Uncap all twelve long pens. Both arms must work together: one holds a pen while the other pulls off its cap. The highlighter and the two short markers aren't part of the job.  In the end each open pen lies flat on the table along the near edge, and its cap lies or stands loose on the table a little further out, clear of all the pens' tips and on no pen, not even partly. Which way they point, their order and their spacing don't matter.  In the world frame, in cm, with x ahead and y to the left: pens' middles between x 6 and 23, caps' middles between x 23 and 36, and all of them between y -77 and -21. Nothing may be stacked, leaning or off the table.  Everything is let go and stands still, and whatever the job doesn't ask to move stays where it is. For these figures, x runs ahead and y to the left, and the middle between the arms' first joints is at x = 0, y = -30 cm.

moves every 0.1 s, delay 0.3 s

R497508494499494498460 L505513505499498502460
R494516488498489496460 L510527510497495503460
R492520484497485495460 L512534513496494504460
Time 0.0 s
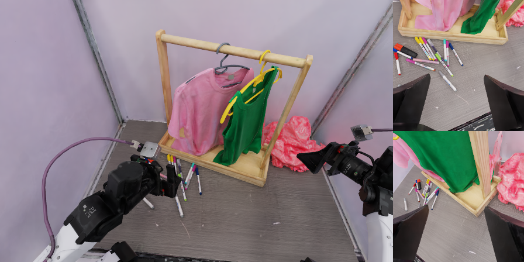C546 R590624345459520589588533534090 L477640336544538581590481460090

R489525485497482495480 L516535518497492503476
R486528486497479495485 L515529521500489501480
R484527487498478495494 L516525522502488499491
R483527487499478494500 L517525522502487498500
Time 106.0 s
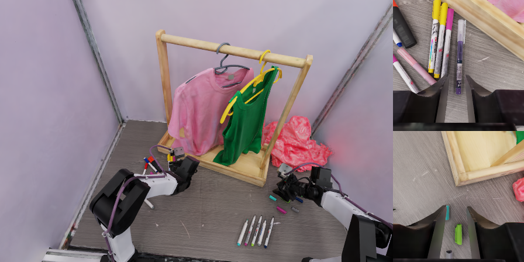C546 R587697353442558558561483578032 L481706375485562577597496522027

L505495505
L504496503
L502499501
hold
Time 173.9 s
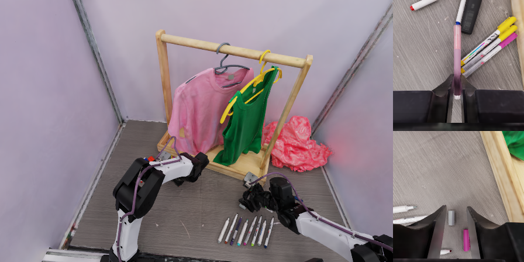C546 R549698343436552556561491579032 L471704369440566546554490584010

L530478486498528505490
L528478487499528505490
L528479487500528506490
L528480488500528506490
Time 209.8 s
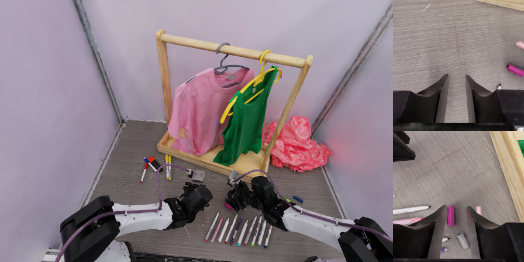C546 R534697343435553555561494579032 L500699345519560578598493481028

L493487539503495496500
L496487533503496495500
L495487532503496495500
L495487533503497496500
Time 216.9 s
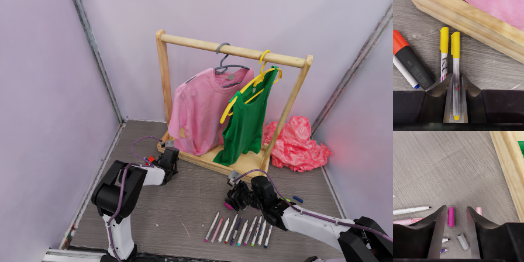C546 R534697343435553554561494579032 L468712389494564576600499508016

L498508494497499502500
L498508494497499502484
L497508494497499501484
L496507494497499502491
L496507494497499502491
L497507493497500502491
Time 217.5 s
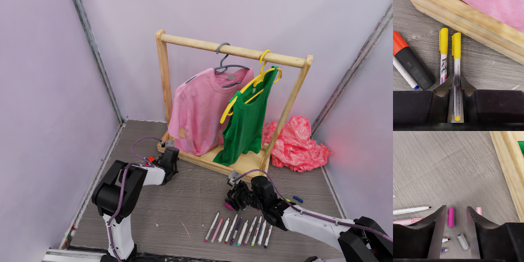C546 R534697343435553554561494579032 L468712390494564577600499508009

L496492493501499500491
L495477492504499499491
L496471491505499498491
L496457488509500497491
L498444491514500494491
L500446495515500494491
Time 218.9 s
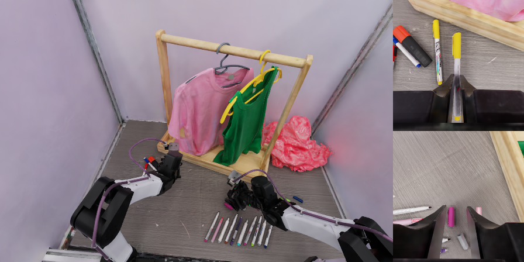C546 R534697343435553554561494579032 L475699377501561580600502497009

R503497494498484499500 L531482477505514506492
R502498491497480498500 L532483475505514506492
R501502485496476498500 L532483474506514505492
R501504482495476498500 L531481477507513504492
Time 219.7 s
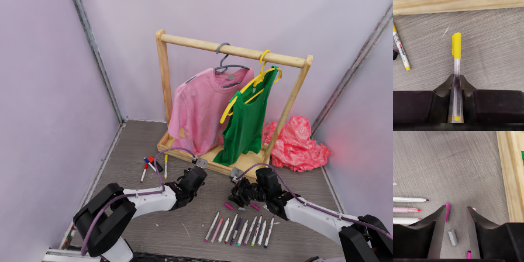C546 R536695344427555540545494589032 L496700359515564576591520465009

R502505477494475498500 L531480474508514503492
R503504477494476499500 L530479475508513502492
R501504478494482500500 L522479485507509500492
R500503479494487501500 L513480497506504497492
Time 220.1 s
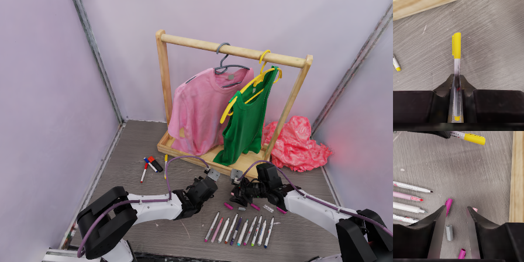C546 R537696343422558525526494596032 L504700350521564574582529451009

R499502481494492502500 L508479506506500495492
R498501485495494502500 L508479507505499494492
R498500488495496503500 L508479507505499494492
R498500489496496503500 L508480507505500493492
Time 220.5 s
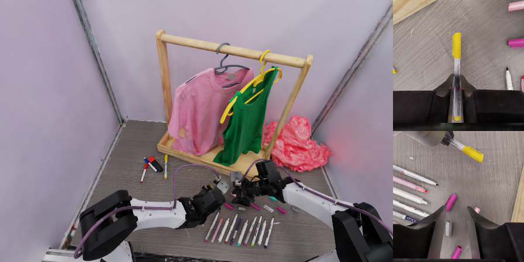C546 R538696341421560513513494599032 L509700343526564572575534443009

R498500490496497503500 L509480506504500493492
R499499494497498502500 L509481505504500493492
R500500496 L508484505503500494492
L506490503502500496492
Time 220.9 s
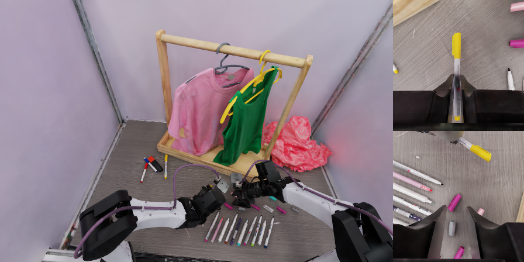C546 R538696339420560510509497599032 L508700343525563573575535444009

L504496502
hold
hold
L499502499
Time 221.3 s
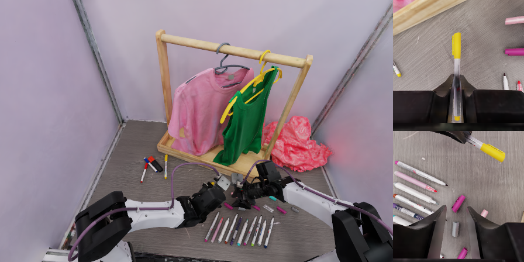C546 R537696337419558507508499600032 L511695344529559575577533445009

L499502499
L499502499
L499502499
L499502499
L499502499
L499502499
L499502499
L499501500
L500501500
L500500500
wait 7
R500500500
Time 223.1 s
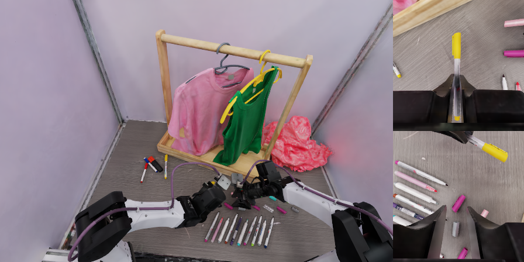C546 R538696337419558507508499600032 L511695344529559575577533445009

hold
hold
hold
hold
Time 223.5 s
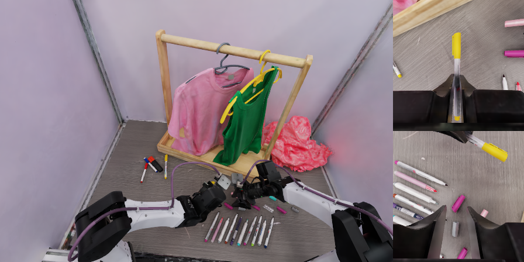C546 R538696337419558507508499600032 L511695344529559575577533445009

hold
hold
hold
hold
hold
hold
hold
L500500500
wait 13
L501500486501502501492
L502500472501505503492
L507501460503510505492
L513503451504515508492
L509508461504513508492
R501501496500492499500 L506512467505511510492
R502501493499486498500 L503514474506509511492
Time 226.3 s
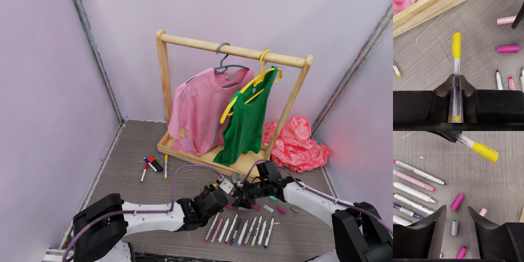C546 R538696338419559508509499600032 L514693339533558574573534441009

R502501493499484498500 L501514477506507511492
R501500492498482499500 L505516477506508511492
R501500489498483500500 L505514483506506510492
R501500488497484500500 L505510487506505508492
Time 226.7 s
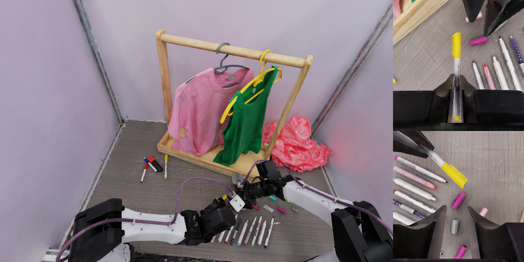C546 R539697337420560504504498600032 L520692327542557570562539432009

R501499489497486501500 L506506490506504506492
R501499491497488501500 L507502492505503504492
R500498492497490501500 L507501495505502502492
R501498490497485501500 L504501497504500502492
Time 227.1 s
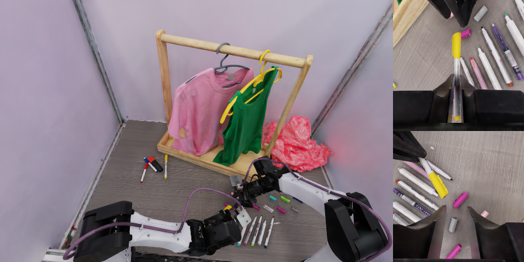C546 R539697336422563493489498599032 L523696321544559568551546427009

R501498488497480500500 L501502499504499501492
R501499489497482500500 L500501501503498501492
R501500485497479499500 L499501501503498500492
R501500481496477498500 L499501501503498500492
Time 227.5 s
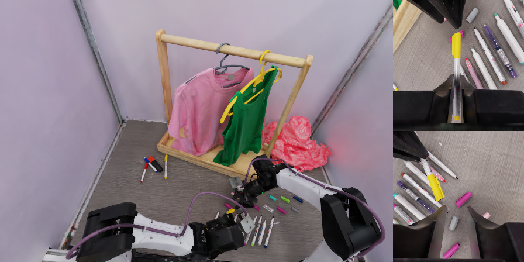C546 R539697335425564485479499598032 L525696319545559567547548426009

R501499485497481499500 L499502501503498500492
R501500486496486499500 L499502501503498500492
R504501487496492499500 L499502501
R503500491496495499500
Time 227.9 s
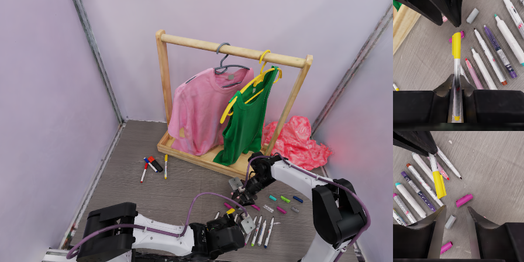C546 R539697335429565473462498593032 L525696319545558568547549426009

R502500494497497499500
R502501495497498498500 L499502500
R501501496497498499500 L498502499
R501501496 L498503499
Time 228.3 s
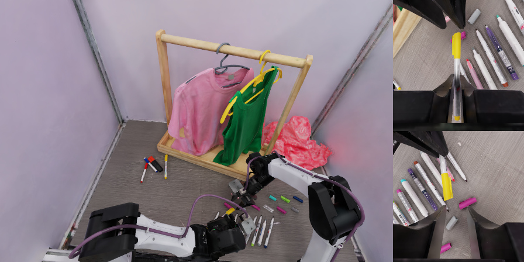C546 R539697333431564467455498589032 L525696319544557570548551428009

R500500498 L498503499
R500500498 L498503499
L498503499
L498503499
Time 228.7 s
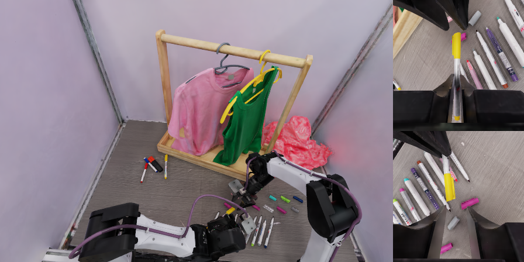C546 R540697332432564464454501589032 L526695319545556570548551429009

L498503499
R492497494501497500500 L498503499
R486494488502494501500 L498503499
R481495482502491501500 L498503500
R481495482502491501500 L498502500
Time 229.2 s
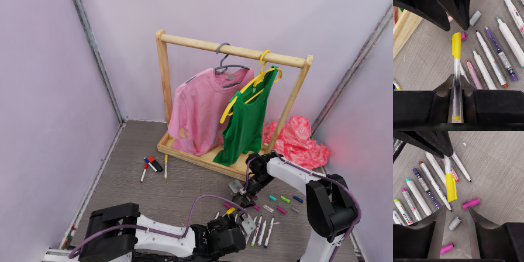C546 R540697331433564463453501588032 L526695319545556570548551429009

R486495486502494501500
R490495490502496501500
R496495495502498501468
R499495498502500501468
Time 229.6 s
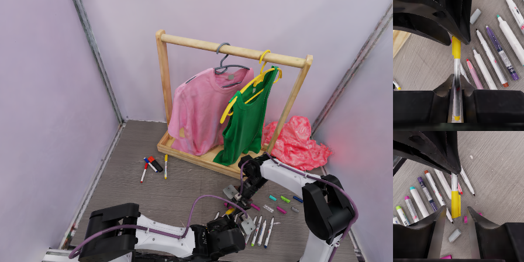C546 R534697326437564457445501583032 L525696319544556570548551429009

R500495500502501501479
R501495499501501500487
R501495500501501500487
R501495500501501500487
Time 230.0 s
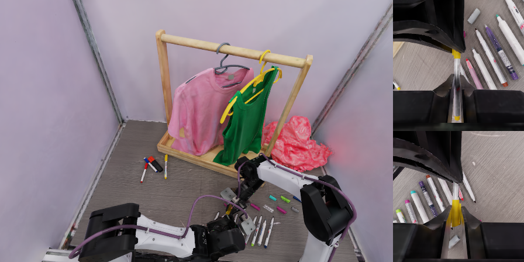C546 R532697324438564455442501581014 L525696319544557569548551428009

R506497504503501498490 L495504499499500503492
R511500508504501496490 L490507498499500505492
R518503513506502493490 L484511496499500508492
R524506517507502491490 L477515495499500511492
R529506520509502489490 L471517494499500514492
R535505525510502487490 L464518493499500517492
R539502527507501491490 L466512489499500513492
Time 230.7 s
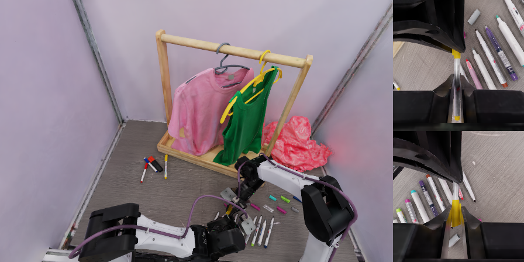C546 R532697324438565455442501581014 L525696319545556570548550428009

R534496523502500499490 L472503489500500506491
R523496515497506503490 L486491494497496495491
R516503509494513503490 L496485499495493488492
R505509509493520503490 L497490504493490487492
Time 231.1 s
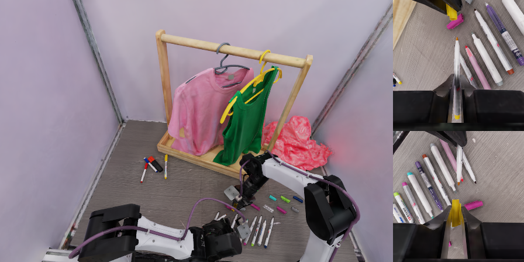C546 R540698331443572462444500583014 L518701317539562568541555427009

R495510512493525504490 L494499504491489488492
R488506519496528505490 L492505504489489489492
R483501525499530506490 L492507503488489488492
R481499527501532507490 L496504502489489486492
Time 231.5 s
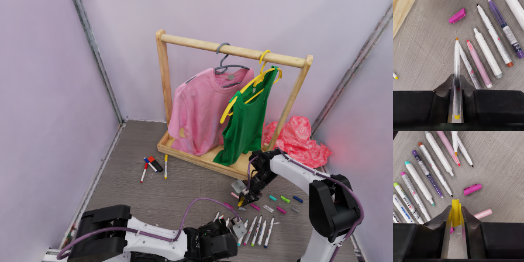C546 R546698334439571466454502589014 L516699316540561568548549428009

R480500527502532508490 L499501501489489485492
R479501528502532508490 L503499501490489483492
R477501529502531508490 L505498502490489482492
R475500531504531507490 L505499502491489481492
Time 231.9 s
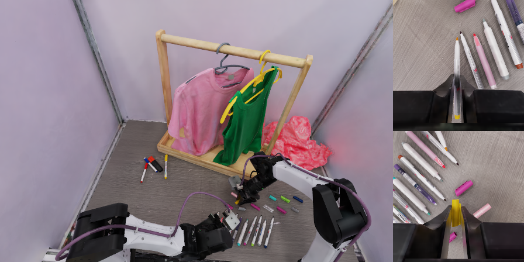C546 R544700337432571482479504598014 L512703318536565567559540430009

R477501532505531506490 L506499502491489481492
R479501533506532505490 L507498502492489480492
R481501535507532505490 L508497502493489480492
R482501535508533505490 L509496503493489480492
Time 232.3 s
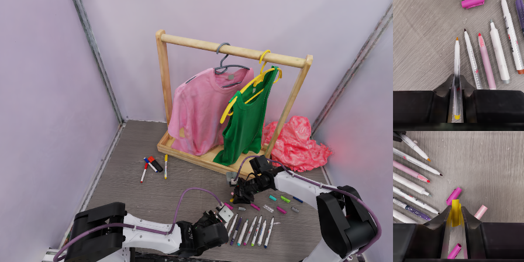C546 R539703340427568501507506600014 L511705319536566566570527434009

R482501535508533505490 L509496503494489480492
R484501534509534505490 L509496503494488479492
R487502534510533505490 L509496502495488479492
R492501529509526504490 L510494501496491483492
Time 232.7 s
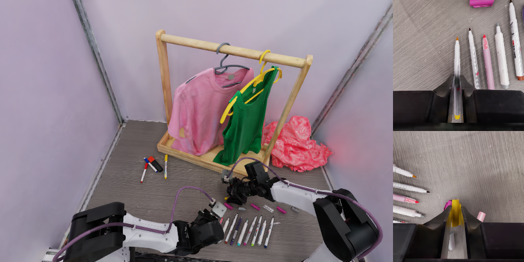C546 R534707344430569520532506594014 L510707319537566566580514441009

R497503524507519503490 L509496501497494488492
R500506520504512502490 L508498502498497493492
R501510514502508501490 L505502501498498496492
R501514509501505500490 L502505501498499499492
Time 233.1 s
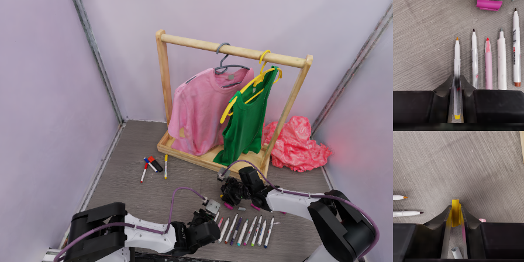C546 R530708348437567539554502584014 L510709319538564567586502449009

R501513508501504500490 L501507500
R498509511503503501490 L503506501498500500492
R496507513503502501490 L506505501
R496504514504502501490 L507503501
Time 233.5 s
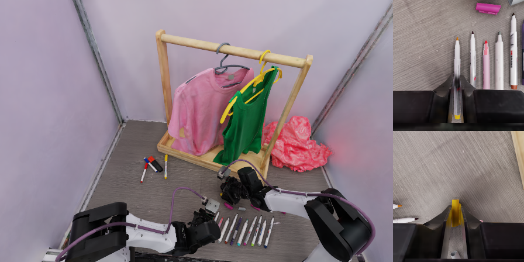C546 R531710350440567543560503580014 L511710320538564567587500451009

R496502514504502501490 L508500501
R496501513504502501490 L507499501
R496501513504502501490 L507499500
R497501513504502501490 L507499500
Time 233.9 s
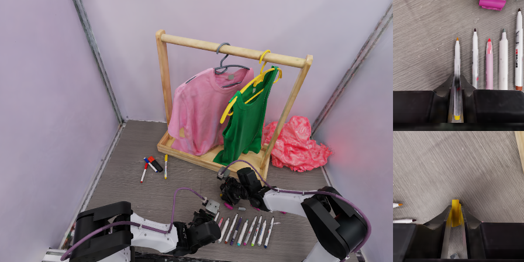C546 R531712350440568542560503580014 L510711320537565567587501451009

R497501513504502501490 L507499500
R497501512504502501490 L506499500
R499501507502501501490 L506498500
R500501503 L505498500
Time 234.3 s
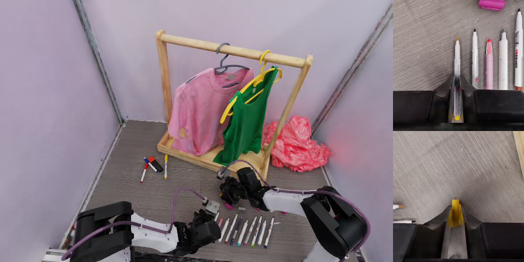C546 R530712351440567543560502580013 L510712320537565567587501451009

L504498500
L503498500
R501501499 L502498500
hold
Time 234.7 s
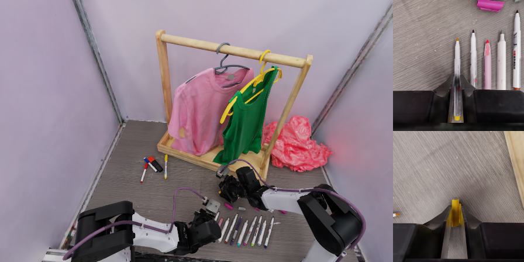C546 R530712354440565546561501579013 L511712320538565566587499451009

hold
L499498501
L499498501
hold
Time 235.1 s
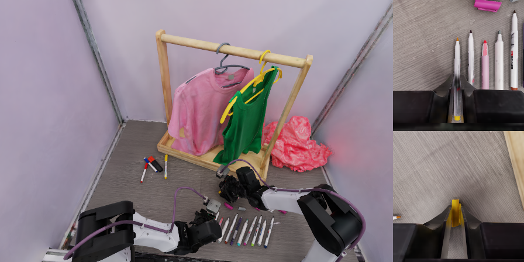C546 R530712354440565546561501579013 L512712320539565565587498450009

hold
L500498501
L500498501
hold
R500501499500500500514 L500498501501499500514
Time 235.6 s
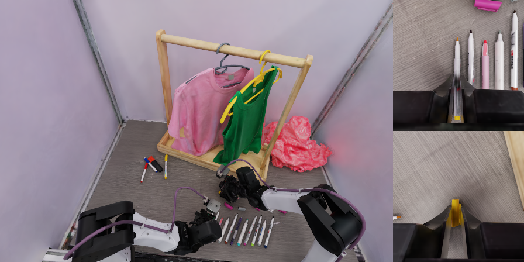C546 R530712354440565546561501579013 L512712320538565565587499450009

R500501499500500500511 L500499501501499500508
R501501499500500500510 L500499501501499500507
R501501499
R501501500
hold
R502501500
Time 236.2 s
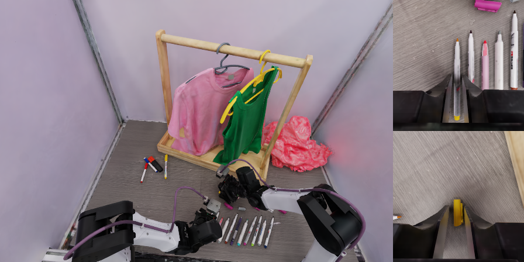C546 R529712354439565545561501579024 L512712320538565565587499451017

R500490502503501501500 L503491501501500497500
R499480504505500502500 L506481502502500494500
R497464506509500505500 L509467502503500488500
R496447509513501507500 L512454503504500484500
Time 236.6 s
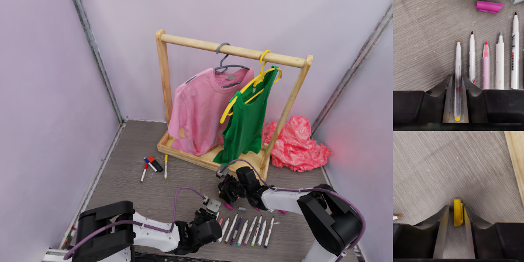C546 R529712354439565545561501579024 L512711320537565566587499452017

R495444510514500508508 L506456515504497487511
R495450509513500507508 L497464527503494492511
R497465506510500505506 L492477531501492498509
R497477504507500504500 L483489535500491502500
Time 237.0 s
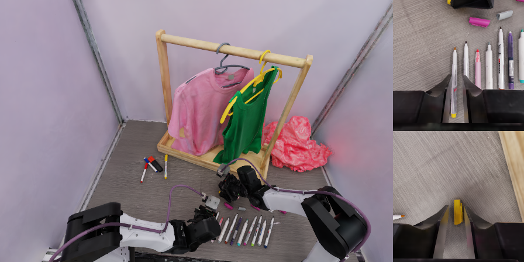C546 R529706354438562548561499579025 L514702321544559568587491452018

R498480504506500503500 L480495533499493503500
R499480504506500503500 L477498536499493504500
R498480504506500503500 L483499527499496503500
R498480504506500503500 L485499525499497502500
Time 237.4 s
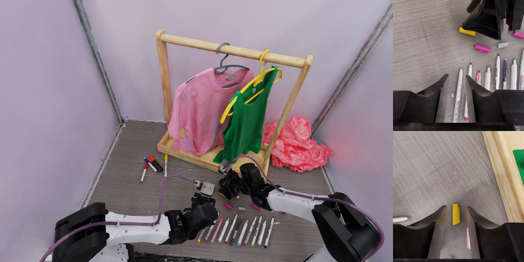C546 R529700355437558551561497579032 L512694331539555574592486462028

R498480503506500503500 L485501525499497502500
R499482503506500503500 L480504530499495503500
R499488503504500502500 L484503526499496502500
R500497502 L485505525499497502500
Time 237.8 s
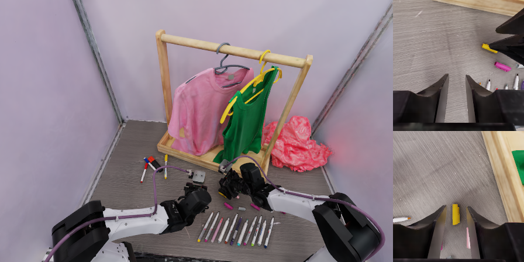C546 R528699355436557552561497579032 L504694342528555579596489474028

R500502501 L484505526499498501500
R500503500 L480504532499496501500
R500503500 L485502527
R500503500 L486502526500498500500
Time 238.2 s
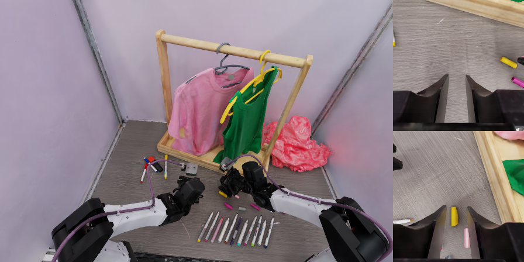C546 R528695356435553554561495579032 L496695351518556581598491484028

R500503500 L485503525500498500500
R500503500 L479504530500496500500
R500503500 L483503526
R500503500 L483504526500498500500
